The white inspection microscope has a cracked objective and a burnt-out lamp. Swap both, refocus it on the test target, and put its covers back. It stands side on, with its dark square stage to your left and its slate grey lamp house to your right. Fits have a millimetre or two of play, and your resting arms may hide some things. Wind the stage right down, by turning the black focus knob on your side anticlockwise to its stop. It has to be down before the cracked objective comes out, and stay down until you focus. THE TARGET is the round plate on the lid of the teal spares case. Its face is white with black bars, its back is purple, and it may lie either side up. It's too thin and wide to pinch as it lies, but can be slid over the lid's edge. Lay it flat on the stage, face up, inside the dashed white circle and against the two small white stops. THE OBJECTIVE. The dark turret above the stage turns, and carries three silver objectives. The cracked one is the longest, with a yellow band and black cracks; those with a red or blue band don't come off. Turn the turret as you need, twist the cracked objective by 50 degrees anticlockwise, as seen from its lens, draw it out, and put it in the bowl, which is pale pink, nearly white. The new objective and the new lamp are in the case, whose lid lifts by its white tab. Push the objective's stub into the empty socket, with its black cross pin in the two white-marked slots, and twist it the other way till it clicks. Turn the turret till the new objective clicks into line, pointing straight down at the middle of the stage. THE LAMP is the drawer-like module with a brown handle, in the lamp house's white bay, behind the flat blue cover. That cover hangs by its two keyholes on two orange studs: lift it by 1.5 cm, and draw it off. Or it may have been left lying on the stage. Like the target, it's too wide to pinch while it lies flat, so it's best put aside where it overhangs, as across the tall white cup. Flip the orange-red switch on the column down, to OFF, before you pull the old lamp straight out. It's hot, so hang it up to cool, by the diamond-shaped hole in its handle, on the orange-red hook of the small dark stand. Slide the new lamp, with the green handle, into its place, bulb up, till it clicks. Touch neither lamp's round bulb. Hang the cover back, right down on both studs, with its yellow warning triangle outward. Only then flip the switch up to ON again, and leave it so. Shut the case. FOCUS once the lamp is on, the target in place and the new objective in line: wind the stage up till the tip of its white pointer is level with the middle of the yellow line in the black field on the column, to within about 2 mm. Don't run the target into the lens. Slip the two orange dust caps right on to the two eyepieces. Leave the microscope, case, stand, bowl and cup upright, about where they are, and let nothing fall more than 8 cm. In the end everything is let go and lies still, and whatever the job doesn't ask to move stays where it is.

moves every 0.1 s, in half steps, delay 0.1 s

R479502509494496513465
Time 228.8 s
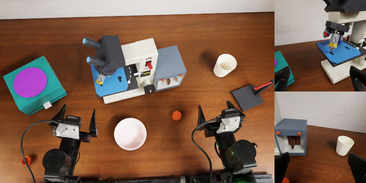C568 R563678310485513598598491516093 L455674304513506599599506486093

R460506519490492524465
R443514526481492535484
R442516528479496542500
R440516530477498546500
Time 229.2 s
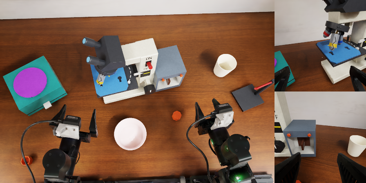C568 R555680313475516595597503525058 L455674304513506599599506486093

R441512534477500546500
R437510535477500546500
R431504536479500548500
R450492530488502538500
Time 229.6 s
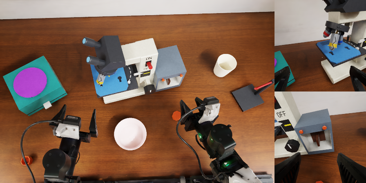C568 R543687317466525591593526527058 L455674304513506599599506486093

R450498528488502536500
R442502528488502538500
R446502527489500532500
R447510523487502533500
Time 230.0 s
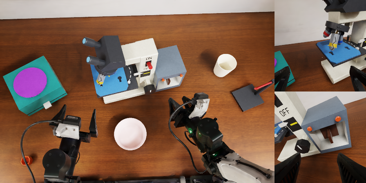C568 R535692319460529587586543526058 L455674304513506599599506486093

R445506521489502534500
R443512522489500532500
R462504518492502524500
R468500515493502521500
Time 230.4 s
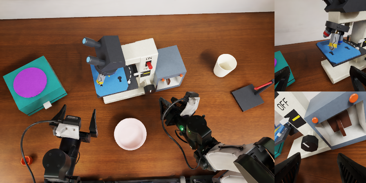C568 R527697321455530584579557523058 L455674304513506599599506486093

R468494513497502521500
R464498514497500519500
R470500513497500517500
R474496512498502514500
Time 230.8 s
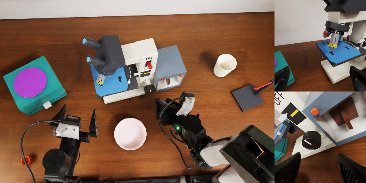C568 R523700321452530582575563520058 L455674304513506599599506486093

R473494510500500514500
R474492512500500512500
R476494512500502512500
R476492512500500512500
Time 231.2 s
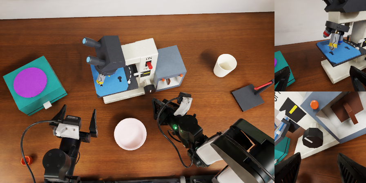C568 R520701321450530581571567519058 L455674304513506599599506486093

R482492511502502510500
R486488512503502508500
R488486512505502505500
R488484514505502505500
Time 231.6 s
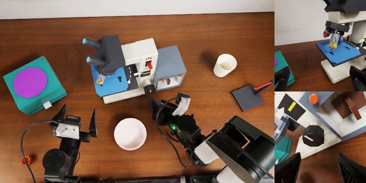C568 R519702321449530581570570518058 L455674304513506599599506486093

R488484514505502505500
R490484512505502505500
R493488509
R499496504
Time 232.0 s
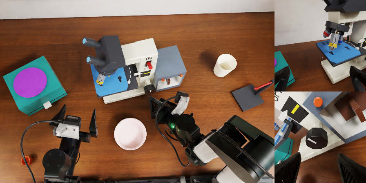C568 R518701322449528581568571519058 L455674304513506599599506486093

R499498504
hold
hold
hold
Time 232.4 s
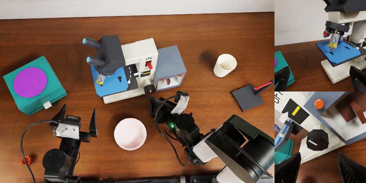C568 R518701322449528582568571519058 L455674304513506599599506486093

hold
R490502514
R482504525502500500500
R482504525
R487506522
R491506520502500500500
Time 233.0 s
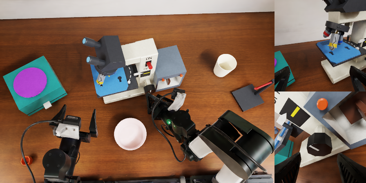C568 R515701326449527582568571519058 L455674304513506599599506486093

R491506520
R496506513
R496504513
R496506513
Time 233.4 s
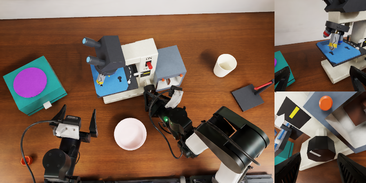C568 R513701328449526582567571519058 L455674304513506599599506486093

R494508513
R494508515
R498508511
R501506506
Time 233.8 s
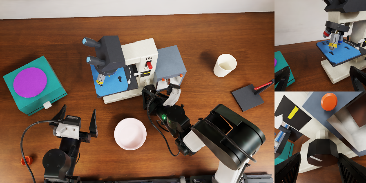C568 R511702330449525582567571520058 L455674304513506599599506486093

R505506503
R505504503
R505504503
R505504503
R502504502
R500504500
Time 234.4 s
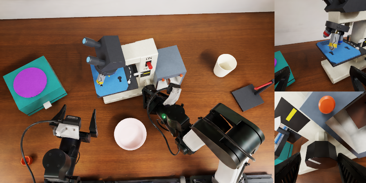C568 R512702331450525583567571519058 L455674304513506599599506486093

R498504498
hold
R500502500500500500475
R500502500500500500475
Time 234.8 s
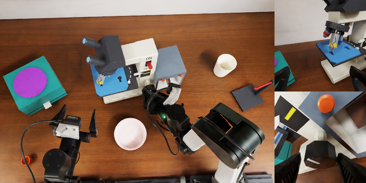C568 R512703331449526582568571520052 L455674304513506599599506486093

R500500500500500500489
R498498498502500500492
R498498500502500502492
R498498500502500500492
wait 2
R498498500506500485490
R500498500509500468490
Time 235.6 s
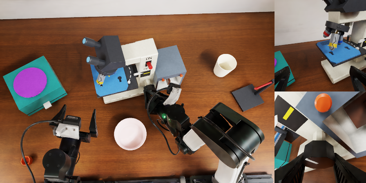C568 R512703331450526582568571519043 L455674304513506599599506486093

R498498500515498453490
R500494502518500448490
R502498502520500446490
R502498502519500444490
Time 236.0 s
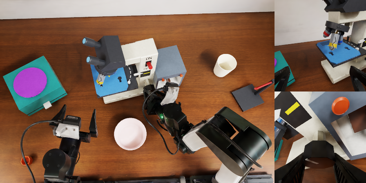C568 R512703331455532583581555522043 L455674304513506599599506486093

R502498502519500442490
R502498502521498440490
R502498502521498440490
R504498501519498440490
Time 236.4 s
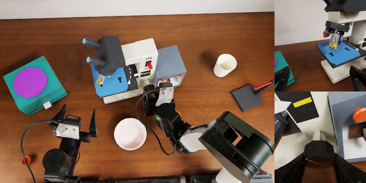C568 R512703331464536586592529526043 L455674304513506599599506486093

R505496503518500438490
R505496503519498440490
R504496501519498440490
R502496502519498440490
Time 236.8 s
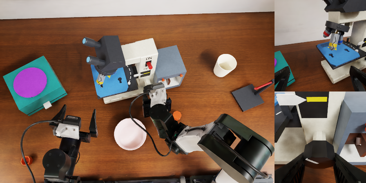C568 R512703331475538589596500527043 L455674304513506599599506486093

R504496501518498438490
R504496501518498436490
R504496501518498436490
R504496501518498436490
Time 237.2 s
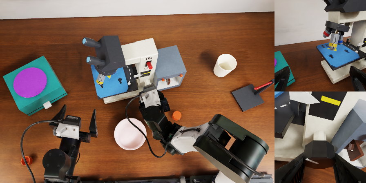C568 R512703331485537592592472526043 L455674304513506599599506486093

R504496501516498437490
R502496502516498437490
R502496500516496437490
R502496500516496437490
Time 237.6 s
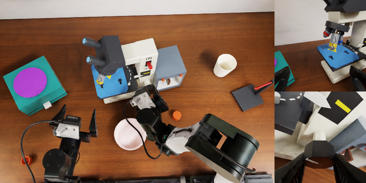C568 R512703331494532595580445523043 L455674304513506599599506486093

R500496500514496437490
R500496500514498437490
R500496500514498437490
R500496500514498437490
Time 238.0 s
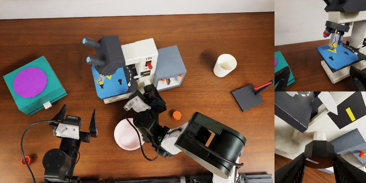C568 R512703331502525597562424518043 L455674304513506599599506486093

R500496500514498437490
R500496500512500437490
R498496500509500454490
R498496500503500469490
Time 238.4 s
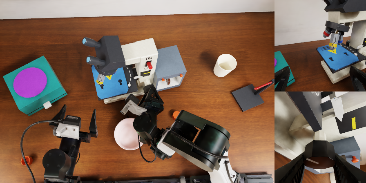C568 R512703331506516599540409512043 L455674304513506599599506486093

R496496501500498474490
R496496501500498474490
R496496501500498474490
R496496501500498474490
R496496501500498474490
R496496501500498474490
R496496501500498474490
R496496501500498474490
R496496501500498474490
R496496501500498474490
R496496501500498474490
R496496499497498484516 L482490511488494498465
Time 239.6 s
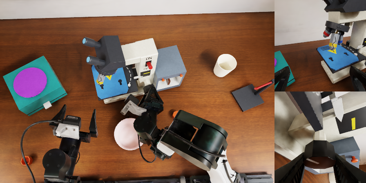C568 R512703331506515599540409511043 L455674304513506599599506486093

R496496499495498493516 L463480524475486496465
R501494484496498503511 L448464539466482493484
R507482470499500516500 L445446550468482491500
R510482472501500518500 L465454536482490491500
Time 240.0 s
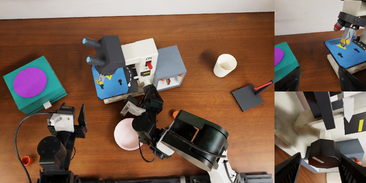C568 R512705331507518598532406515057 L448675308504524597600503495059

R519466470501502520500 L466462540484490490500
R529456469502502522500 L457466548480486489500
R526454473502502522500 L461464545482488491500
R520442474506496511500 L455468550482486491500
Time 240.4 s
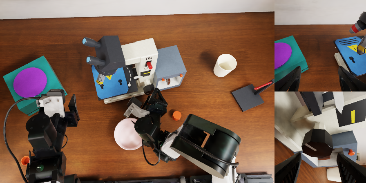C568 R516701328506520598536408517057 L441673314497540592600499503059

R520436472506488499500 L446470553480484489500
R516442473505488493500 L450470551484484490500
R505436479506482485500 L446476553482484491500
R499436482506476477500 L442478554480482491500
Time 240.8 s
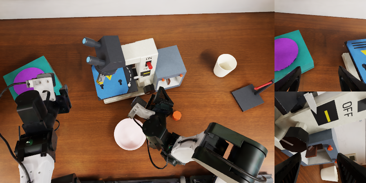C568 R518692326503517598536408515057 L434673321493555584599495512059

R497444484506476477500 L444472554485482494500
R490442489508474472500 L438478553485480494500
R485446494505472469500 L430484554481478493500
R488452498506474473500 L433486551483478495500
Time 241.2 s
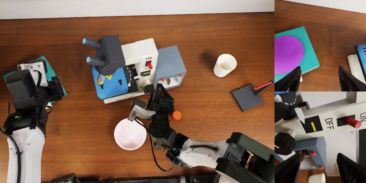C568 R516682324492515599523404516057 L427674329491567574598492520059

R483442505508472476500 L431490552481478497500
R478438512508470474500 L428494552479478497500
R476436512509472480500 L430494552481480497500
R471434523510476488500 L427502548481478497500
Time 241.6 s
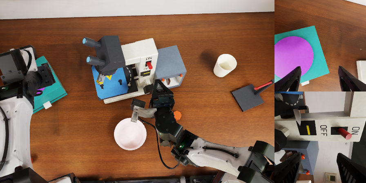C568 R515677326483516597504402517057 L417676336488578561595492529059

R473444531508478489500 L423504551479478497500
R477454532507482491500 L425504549481478497500
R477464534508486497500 L422514545479478497500
R476474536506490501500 L422522543479478497500
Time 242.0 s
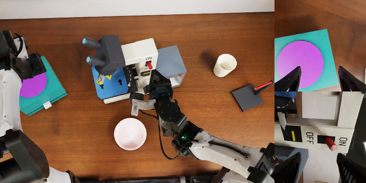C568 R512670332475516596495401515057 L408679343486587547592494538059

R478488538502494502500 L422522543482480499500
R484490523 L423534537479480497500
R489486510503498506500 L422540533479478495500
R494486503503498506500 L426540530481480497500
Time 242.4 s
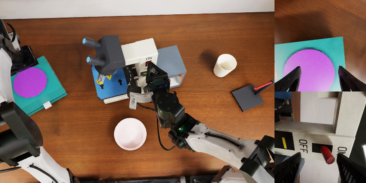C568 R510670337473516595493401514057 L398685348487594532589497546059

R496500503 L441546522488482500500
R496510503 L456544515494488501500
R498518500 L469536509496490503500
R502530498 L474520512501492504500
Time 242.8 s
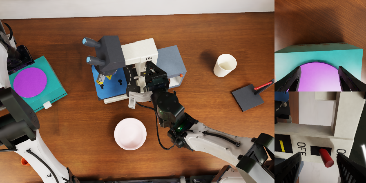C568 R509670337472514595494401513057 L392694350488597522586499552059

R505534495 L476508512503492504500
R507542493 L479502509503494504500
R509538490 L479502508503494504500
R509534490 L479502508503494504500
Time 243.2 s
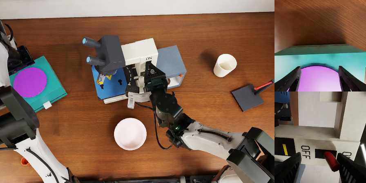C568 R508672338472512595496401511057 L392695351487597522585499553059

R509540490493500497500 L479504508503494504500
R509546490493500497500 L483502507
R509552490493500495500 L488502504
R511556490491500493500 L494500503
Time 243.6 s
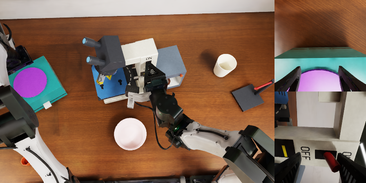C568 R508672338472509595498400509058 L389696351486596522584500554059

R511554490491500493500
R510546488491500493500
R511538490493500495500
R511536490493500495500
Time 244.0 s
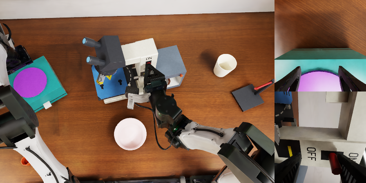C568 R508674338472510595497401510058 L389696352485596523584500555059

R510536488491500495500
R510536488491500495500
R511532490491500495500
R509530492493502495500
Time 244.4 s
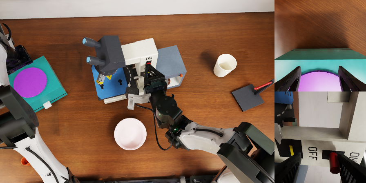C568 R508675338471510595497401510058 L389695352485596523584500555059

R507522495493502497500
R504514497
R504514497
R504512497
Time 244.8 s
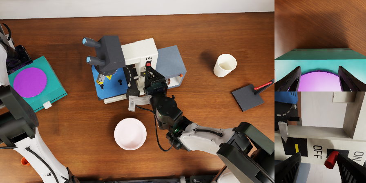C568 R508677337471512595496401511058 L389695352485596523584500555059

R504512497
R504512497
R504512497
R504512497
R504512497
R504510497
R504512497
R504510497
R504510497
R511510478498502500473 L500504500
R517508457500504500473 L500508500
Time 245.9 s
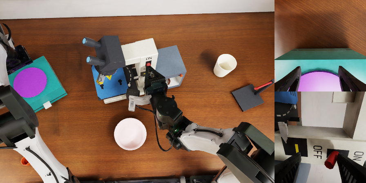C568 R508676337471511595497401511052 L389695352485596523584500555059

R527522443493508505487 L500512500
R530534438487512510500 L499518496
R531526456484518525500 L501522494498500500500
R523474480494522548500 L501526492
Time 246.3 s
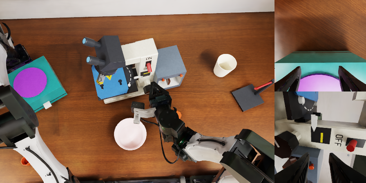C568 R514687327474522594493402521033 L388695353484595526584500555059

R524460496494526560500 L506528485493500497500
R522462500492524562500 L507522483493500497500
R523464504490524564500 L508520485493500497500
R524464508493524566500 L508520485493500497500
